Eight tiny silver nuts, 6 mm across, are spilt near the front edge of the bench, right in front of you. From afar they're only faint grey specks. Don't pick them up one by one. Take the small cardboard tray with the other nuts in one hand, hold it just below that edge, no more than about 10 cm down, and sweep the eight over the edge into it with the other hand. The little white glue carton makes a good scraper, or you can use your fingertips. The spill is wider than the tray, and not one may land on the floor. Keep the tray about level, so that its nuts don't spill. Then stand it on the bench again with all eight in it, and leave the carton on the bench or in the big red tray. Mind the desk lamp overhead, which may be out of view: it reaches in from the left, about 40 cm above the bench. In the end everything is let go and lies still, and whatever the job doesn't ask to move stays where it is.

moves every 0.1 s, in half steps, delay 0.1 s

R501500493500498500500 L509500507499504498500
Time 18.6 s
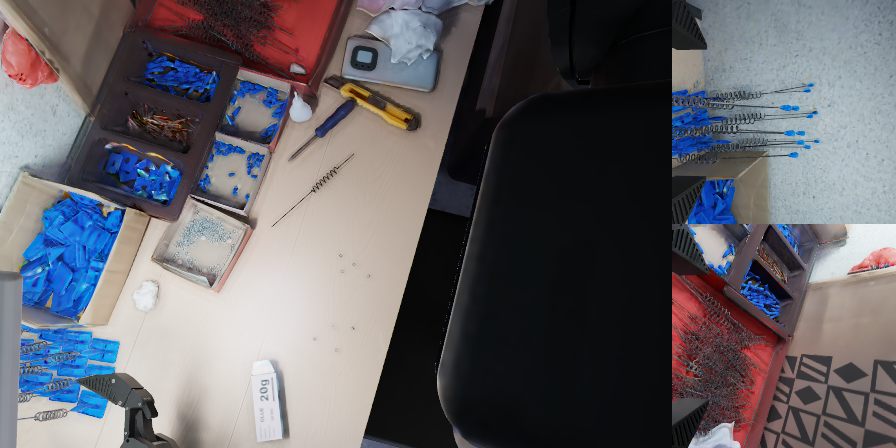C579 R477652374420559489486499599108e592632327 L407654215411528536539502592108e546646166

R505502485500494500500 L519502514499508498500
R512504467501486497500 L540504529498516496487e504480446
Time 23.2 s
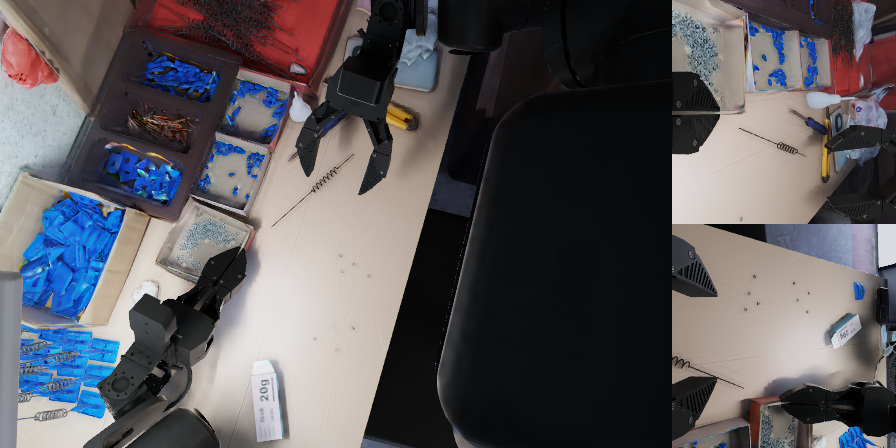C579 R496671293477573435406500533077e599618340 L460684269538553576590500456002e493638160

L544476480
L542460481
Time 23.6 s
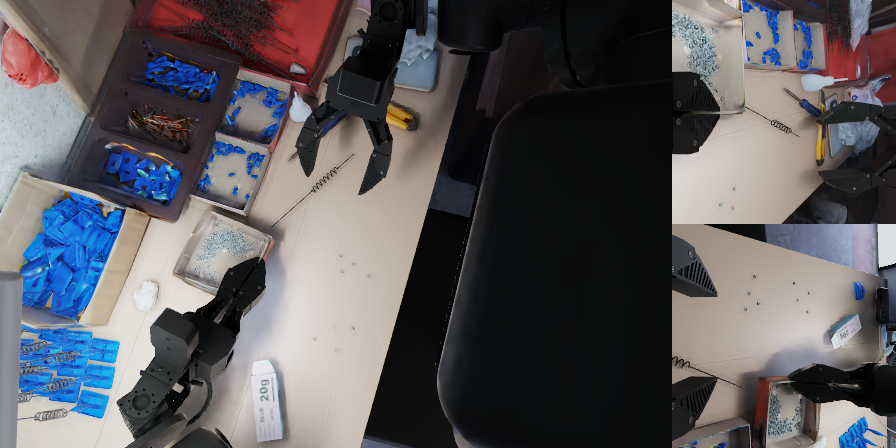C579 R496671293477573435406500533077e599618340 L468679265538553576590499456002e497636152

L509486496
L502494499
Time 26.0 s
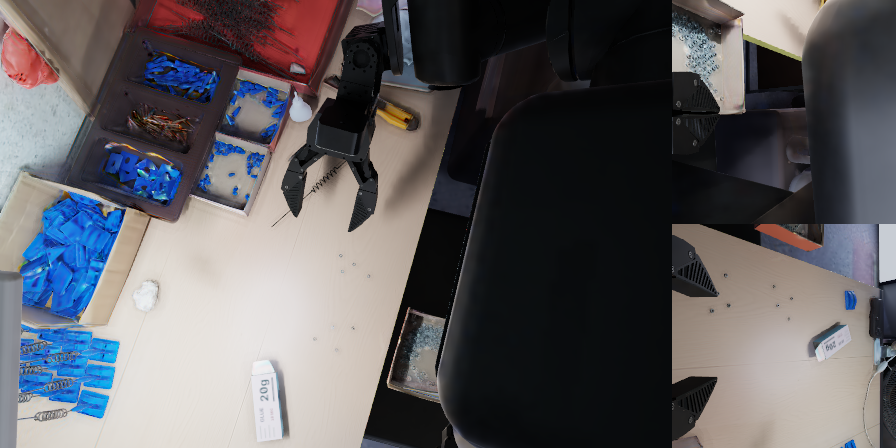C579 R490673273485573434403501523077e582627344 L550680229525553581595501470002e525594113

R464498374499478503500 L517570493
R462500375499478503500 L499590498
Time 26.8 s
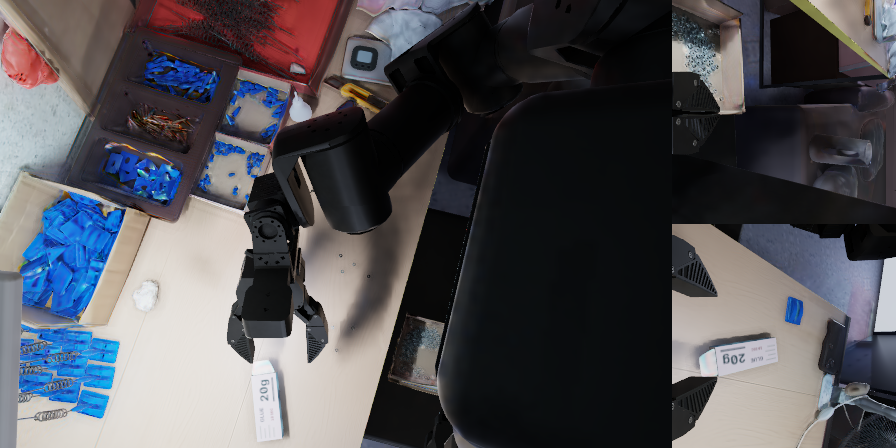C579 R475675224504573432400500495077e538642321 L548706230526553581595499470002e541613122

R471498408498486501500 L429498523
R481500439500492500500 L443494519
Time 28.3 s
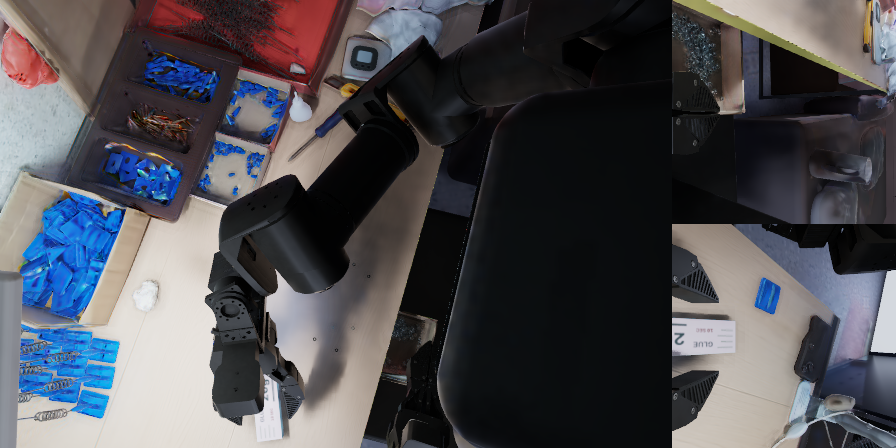C579 R471684210510573432401500486062e527640314 L536706233526553581595500470002e538617123

R498512501500500500465
R500504500500500500468
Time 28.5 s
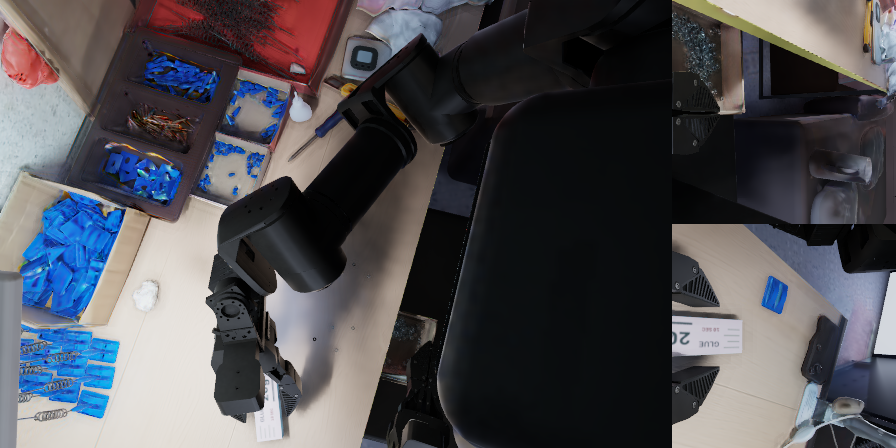C579 R471685210510573433401500486050e527640314 L536706233526553581595500470002e538617123

R502500499500500500477
R502500499500500500491
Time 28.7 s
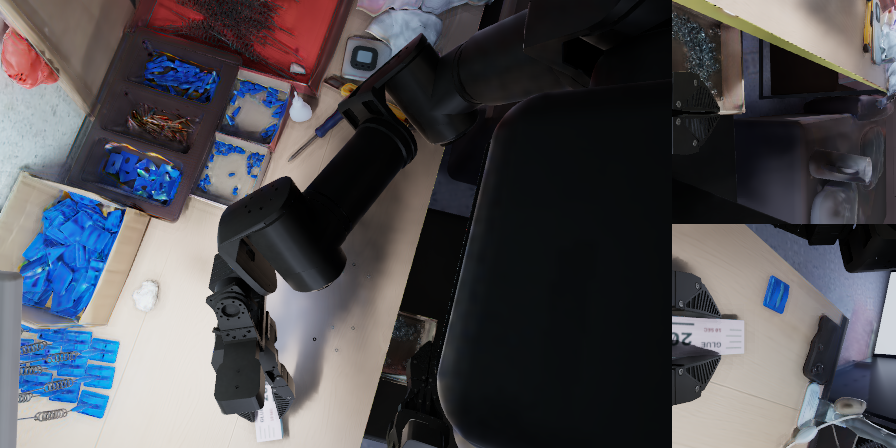C579 R471685210510573433401500486036e527640314 L536706233526553581595500470002e538617123

R502500499500500500491
R502500499500500500491
R502490499
R502480499
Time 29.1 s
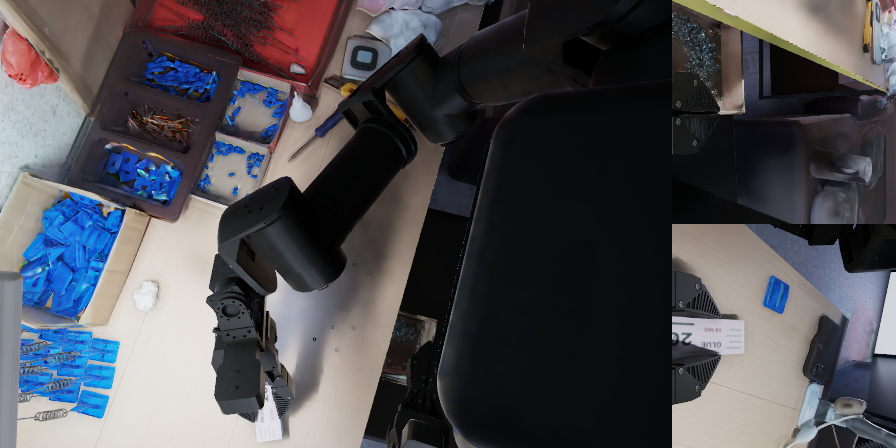C579 R471685210510573433401501486035e527640314 L536706233526553581595500470002e538617123

R502474510499504503490
R503474523499506503490e504494531
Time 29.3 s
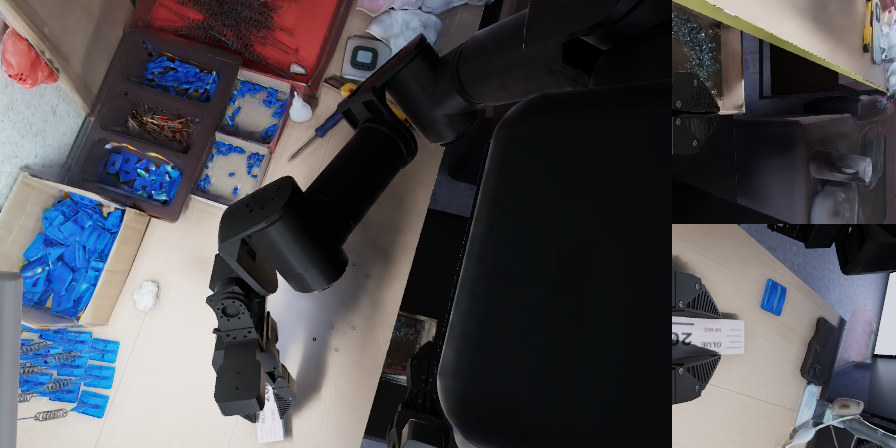C579 R471682211509573432401500487035e527640315 L536706233526553581595500470002e538617123

R510486546500512500490e523496547
R513494559501516502490
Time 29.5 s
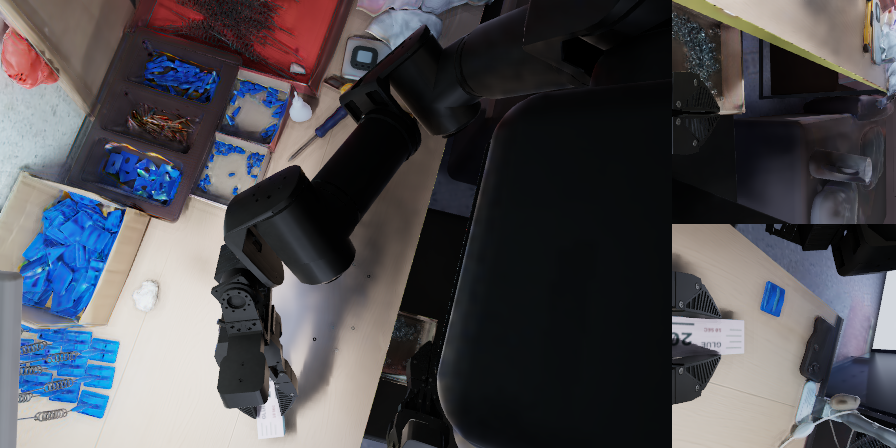C579 R472681215506573432400500491035e530640319 L536706233526553581595500470002e538617123

R522498575498520501490
R527500588499524498490
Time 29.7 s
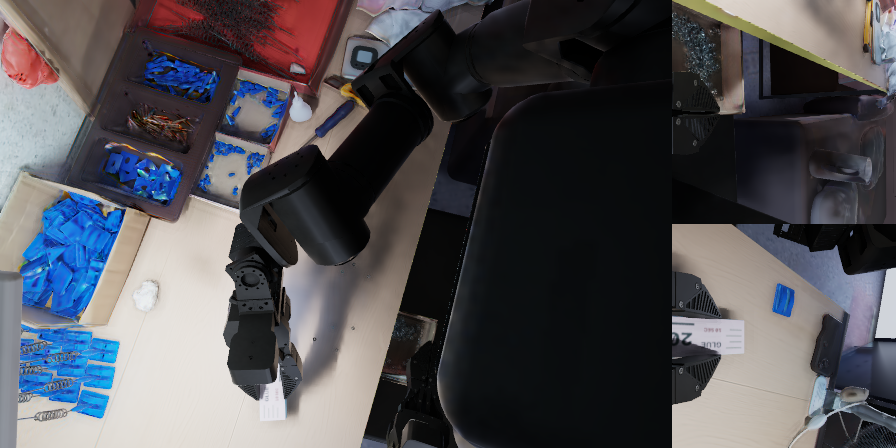C579 R474681222501573432400499498035e536640325 L536706233526553581595500470002e538617123

R525502583499522498490
R522498564500518500490
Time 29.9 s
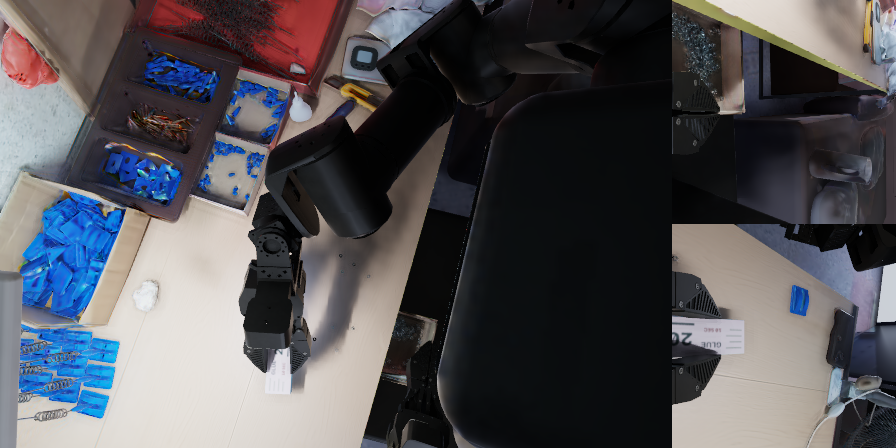C579 R477681231496573432400500507035e544639330 L536706233526553581595500470002e538617123

R515510541500512500490
R512522523
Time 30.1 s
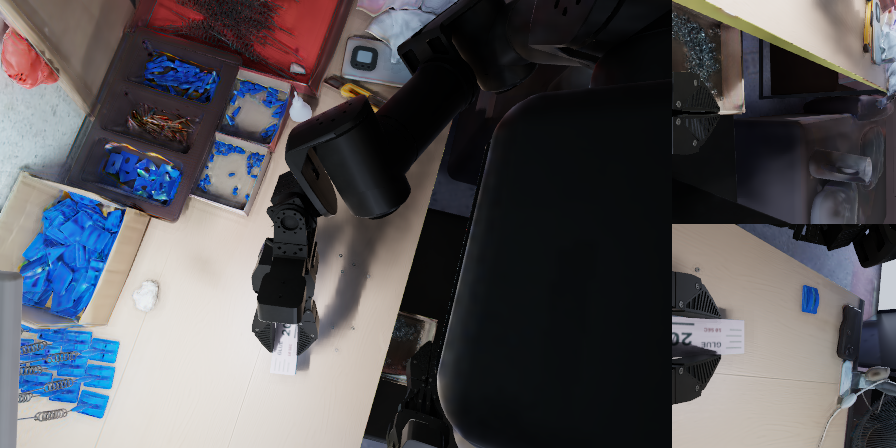C579 R478682236492573432401500511035e549639333 L536706233526553581595500470002e538617123

R507526512
R500524506
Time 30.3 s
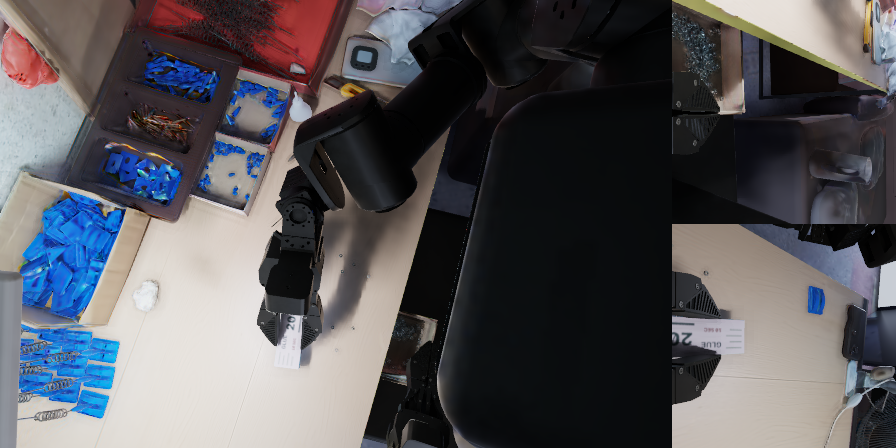C579 R479685237492573432401500512035e551639334 L536706233526553581595500470002e538617123

R499512503
R499506503
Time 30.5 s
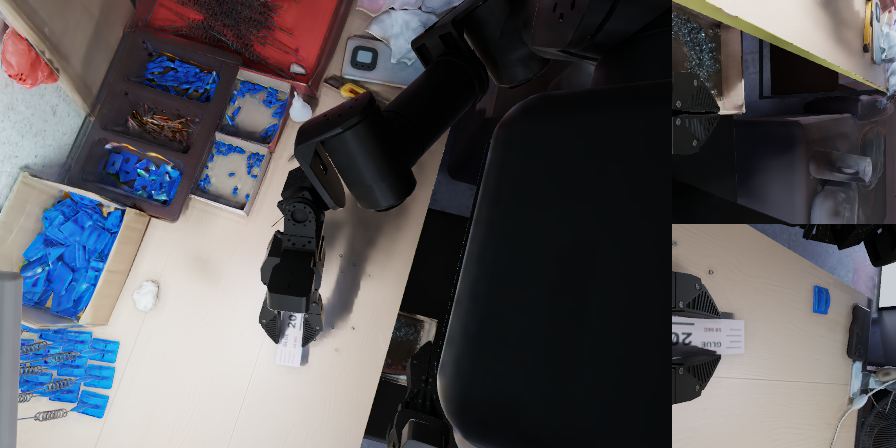C579 R479685237492573432401500511035e552639334 L536706233526553581595500470002e538617123

R501506502
R501504502
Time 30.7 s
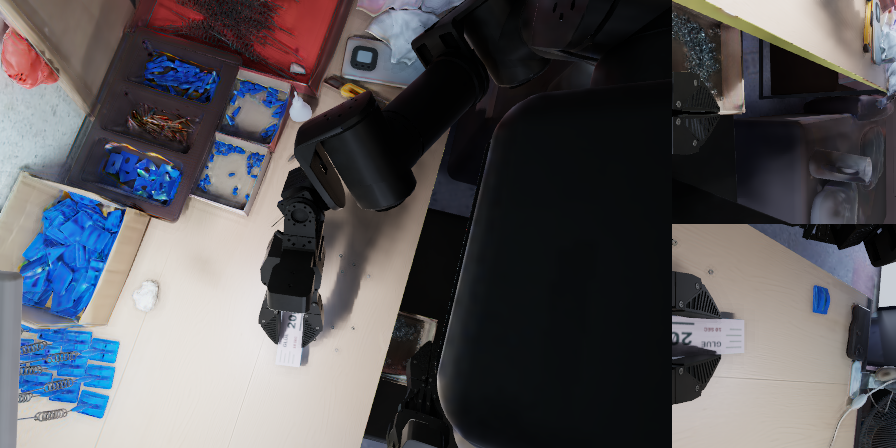C579 R479685237492573432401500511036e552639334 L536706233526553581595500470002e538617123

R501504502
R501504502
R501504502
R501504502
R512504502
R522504500
R542506496
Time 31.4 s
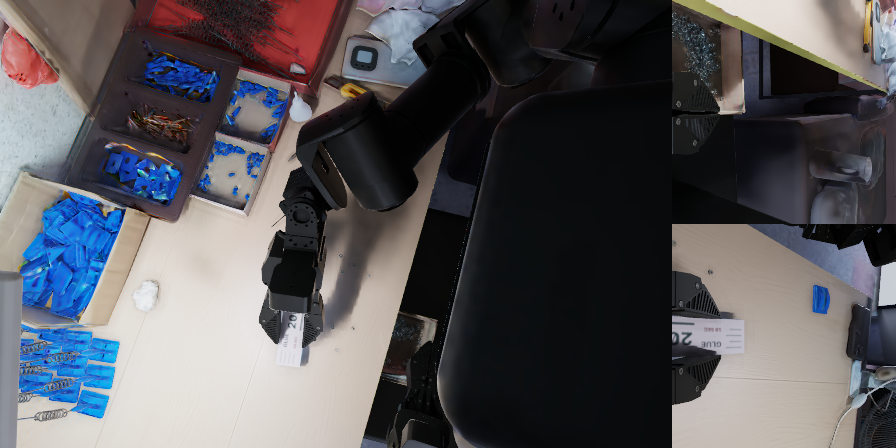C579 R480685237491573432401499512036e553639334 L536706233526553581595500470002e538617123

R554504495
R560504495
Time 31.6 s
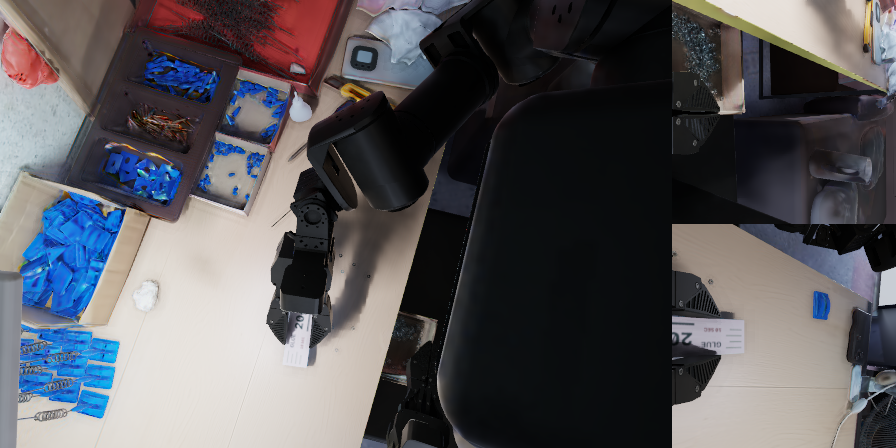C579 R485685236491573432401499512036e556638335 L536706233526553581595500470002e538617123

R558504494
R560504493
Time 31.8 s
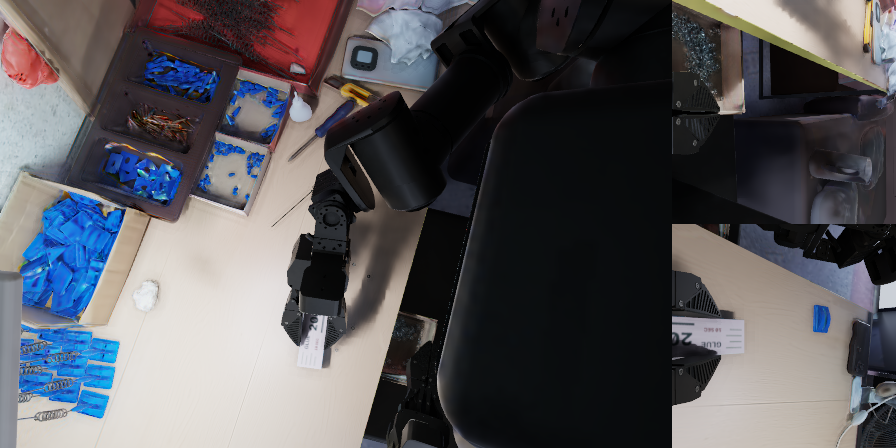C579 R490686236491573432401499512036e560637336 L536706233526553581595500470002e538617123

R560504493
R560504493
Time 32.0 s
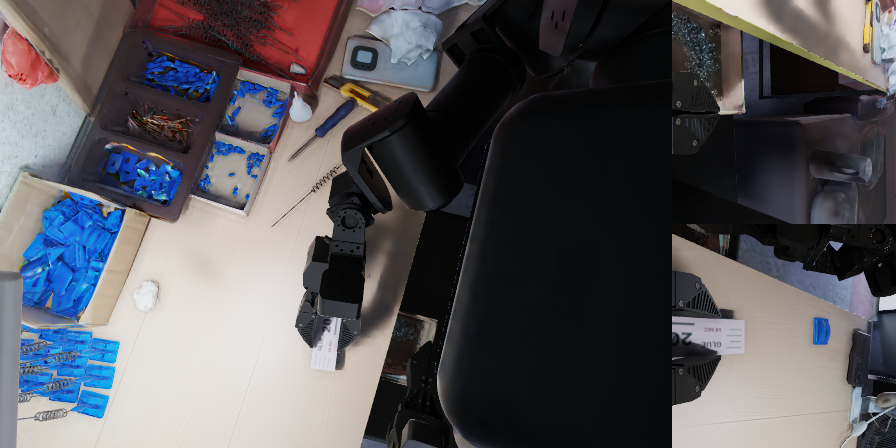C579 R495686235491573432401499512036e564637337 L536706233526553581595500470002e538617123

R560504493
R560504493
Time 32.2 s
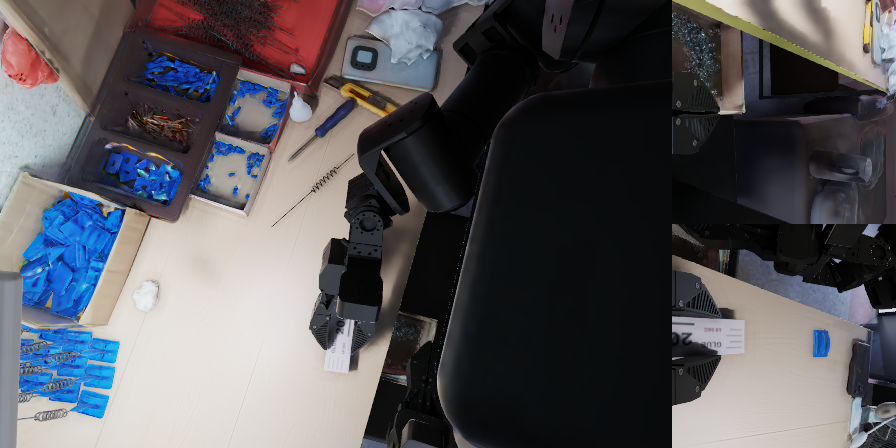C579 R500686234491573432401499512036e567636338 L536706233526553581595500470002e538617123

R560502495
R560502495
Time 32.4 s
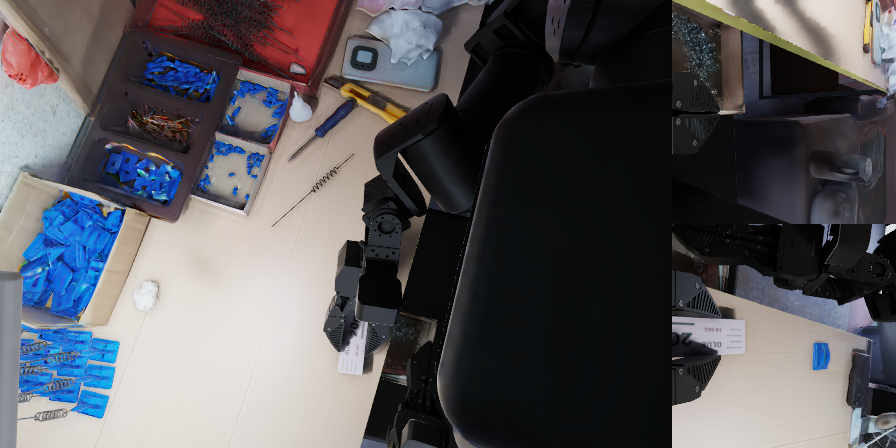C579 R506686234491573432401499512036e571634339 L536706233526553581595500470002e538617123

R558502494
R547502494
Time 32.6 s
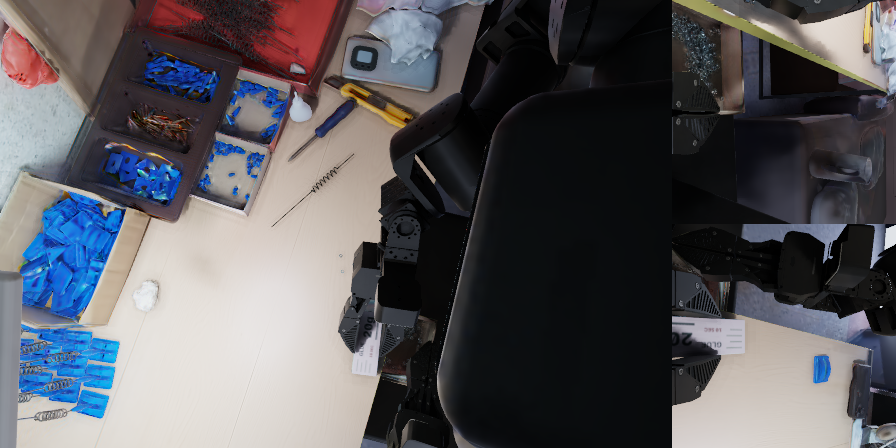C579 R511686233491573432401499512036e574633340 L536706233526553581595500470002e538617123

R539502495
R516490498e516496498
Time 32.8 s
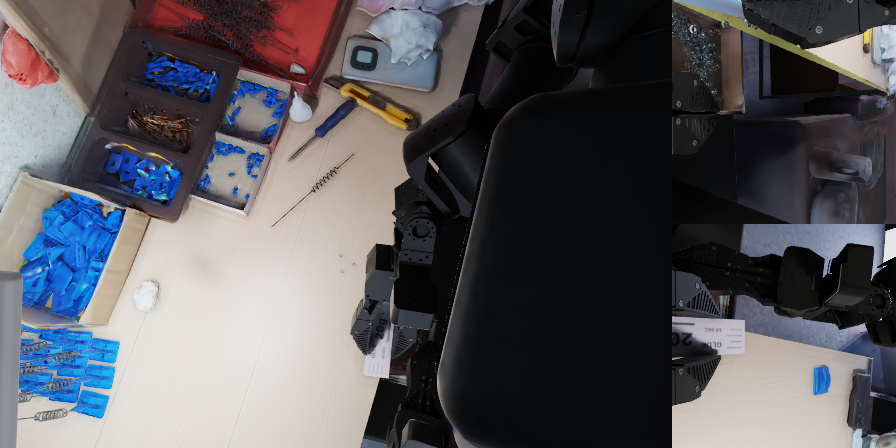C579 R514686233491573432401499512036e576632340 L536706233526553581595500470002e538617123

R500480500e504504494
R474472511 L503500514
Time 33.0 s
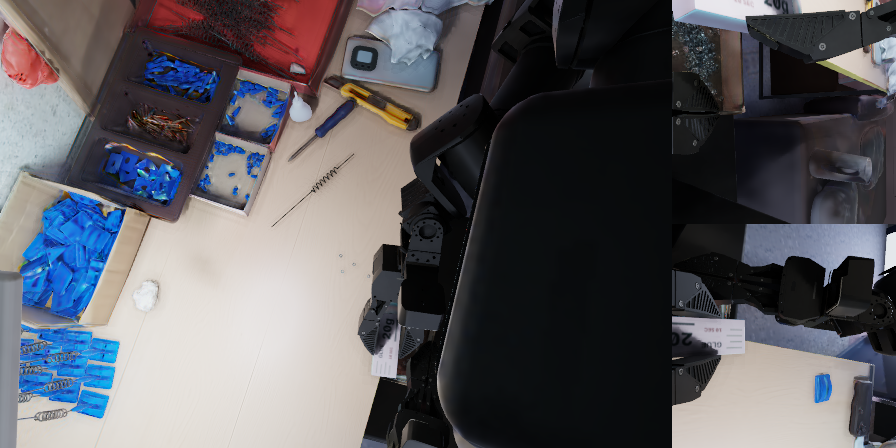C579 R516685233493574433401501512036e576632340 L536706233526553581595500470002e538617124

R458470524 L508500525
R444482549 L517498551
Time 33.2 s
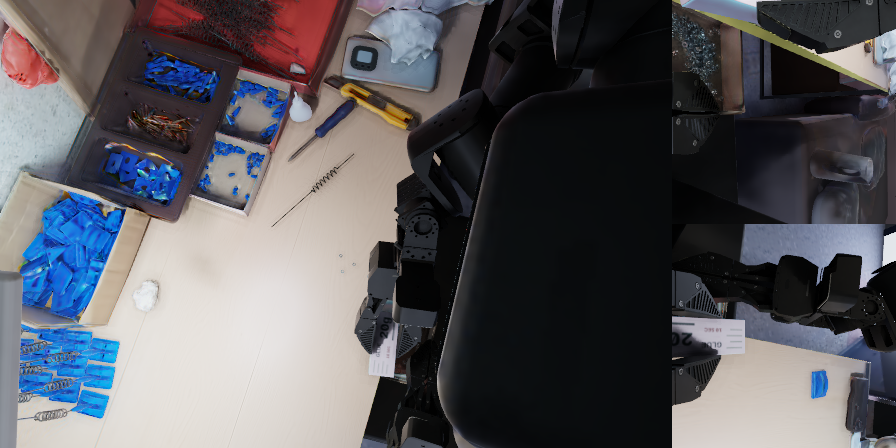C579 R512682235493573432401501511036e575632341 L537706235526553581595500470002e539618125

R437492567 L521498567
R421500591 L523494577
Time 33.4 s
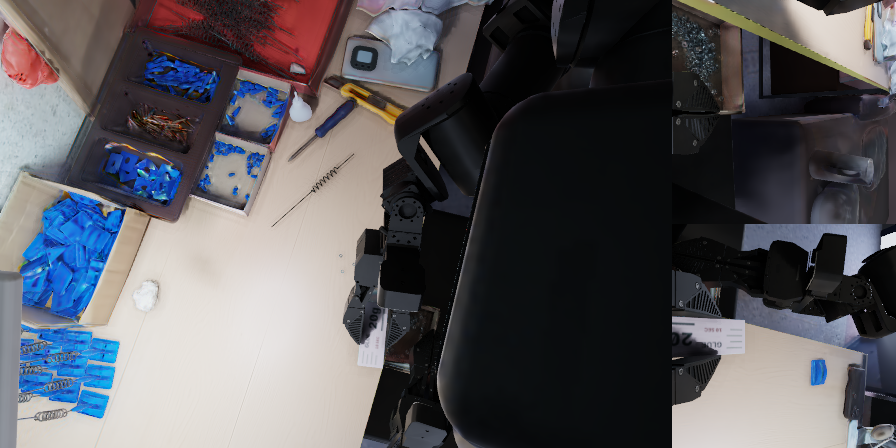C579 R507681241493573432401501511036e574630344 L539706242526553581595500470002e542621127

R412500601 L522496575
R414502596502504504490 L522494575
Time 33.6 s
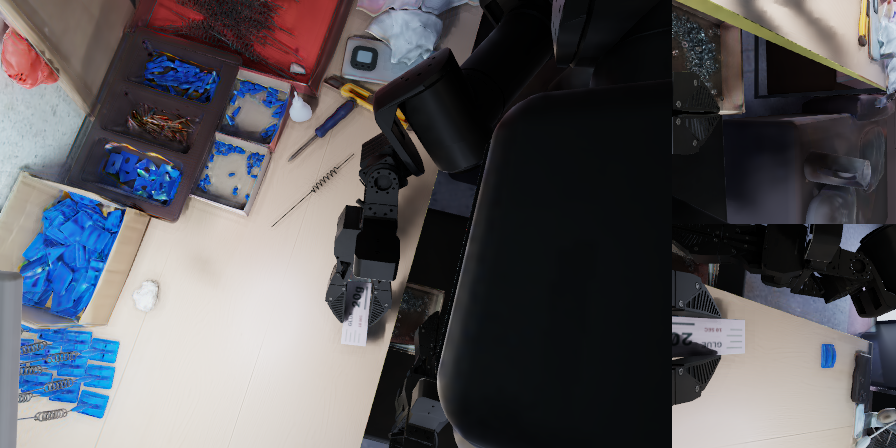C579 R500681250494572431401502511036e572627347 L541706249526553581595500470002e544625131

R425500585 L522494575
R449508560 L517496558
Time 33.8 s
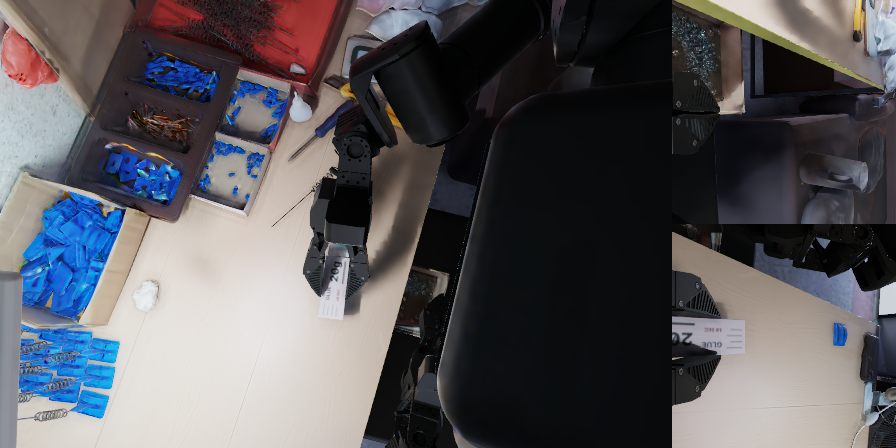C579 R493682258493572431401501512036e570626350 L544706257526553581595500470002e547628135

R463516541 L512496540
R486520519 L505500517
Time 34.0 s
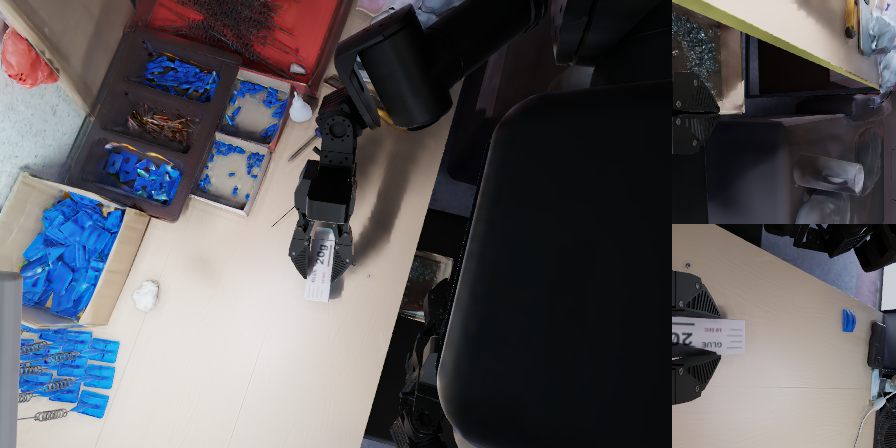C579 R489683262492573432401501512036e569625351 L545706261525553581595500470002e548630138

R495522509 L504500505
R498512501
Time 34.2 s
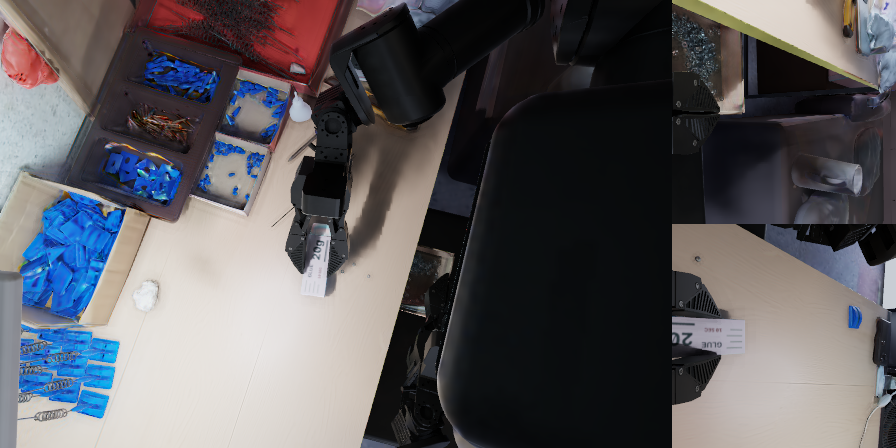C579 R488686264492573432401500512036e569625351 L545705262526553581595500470002e548630139

R499504498
hold
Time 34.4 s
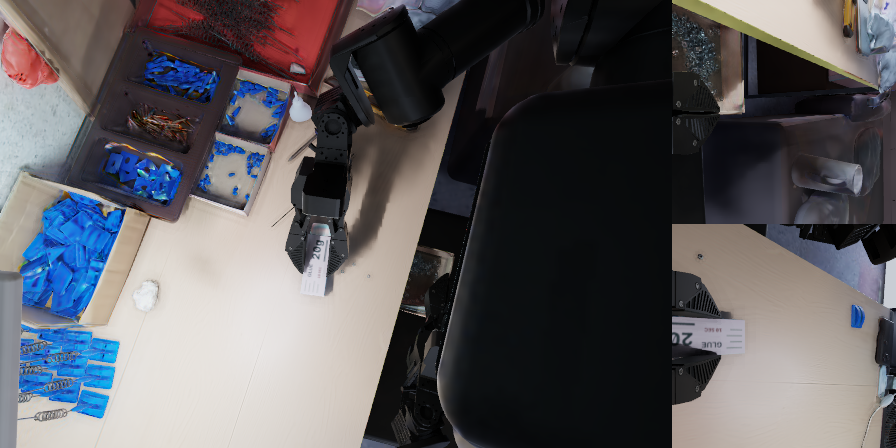C579 R488686263491573432401500512036e569625351 L545705262526553581595500470002e548630139

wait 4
R511502500
R521502498
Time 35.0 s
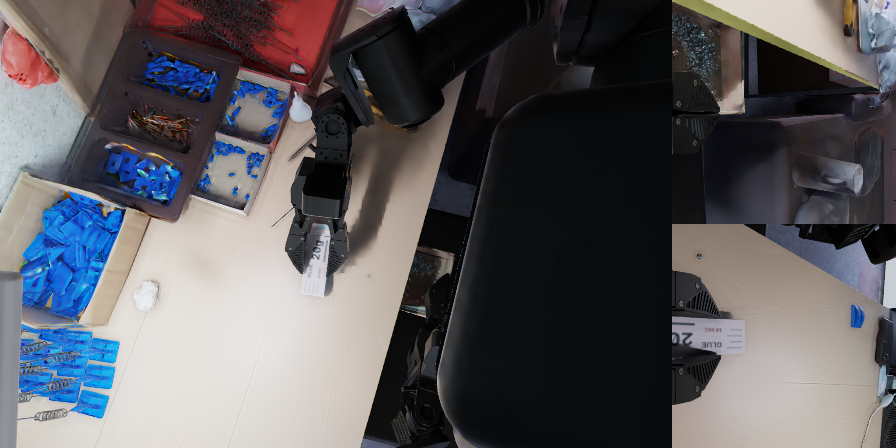C579 R488686263491572432401500513036e570625351 L545706262526553581595500470002e548630139

R540502497
R550502495
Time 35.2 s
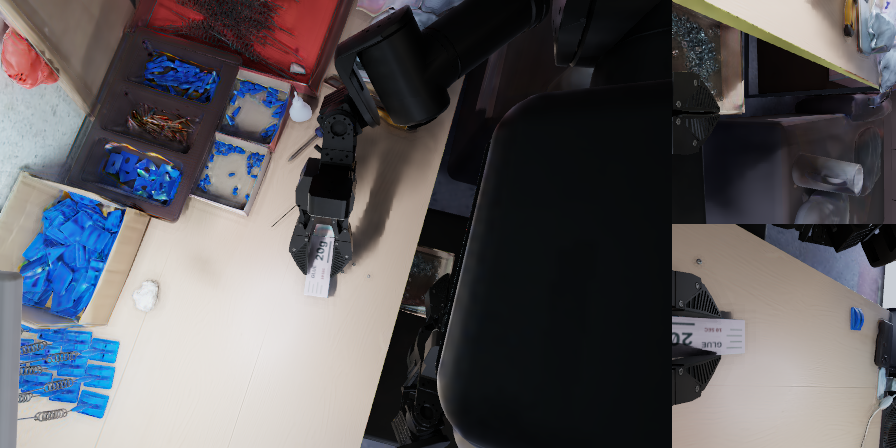C579 R492686263491572432401499513036e572623352 L545706262526553581595500470002e548630139

R556502494
R556502494
